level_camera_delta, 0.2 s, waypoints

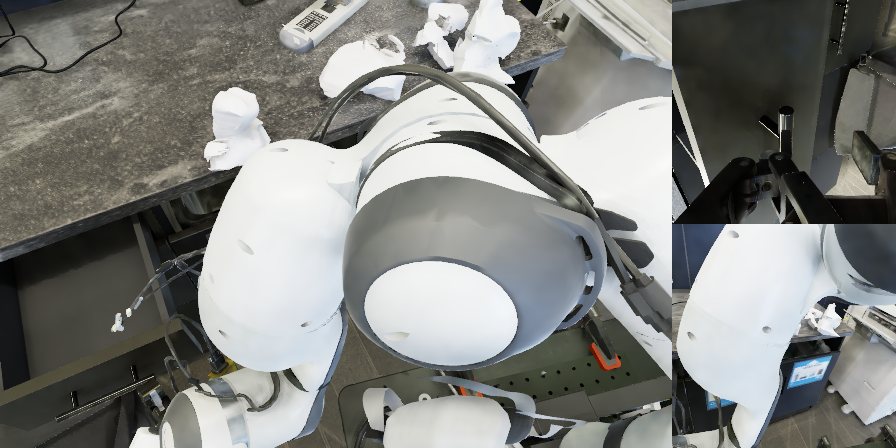R -291 794 153, -61 62 50, 29 76 -59, 49. Camera 685, 0 85 52, 100 0 0

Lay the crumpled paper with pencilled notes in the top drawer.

R500494507501501500499
